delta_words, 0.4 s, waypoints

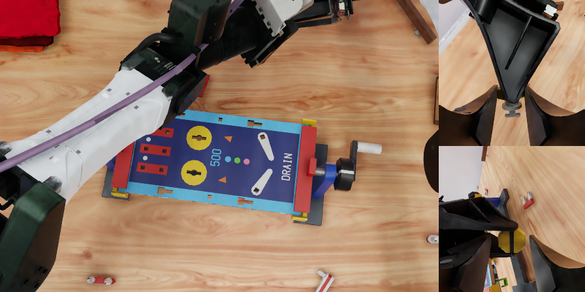R 100 631 355, -95 31 2, 30 89 35, 48. L 90 628 344, 80 32 51, 49 15 -86, 33. Camera 755, 0 97 24, 100 0 0

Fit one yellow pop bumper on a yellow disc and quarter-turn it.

R down 3 near 1 cw 1 open 1 L left 1 up 2 tipaway 0 close 33
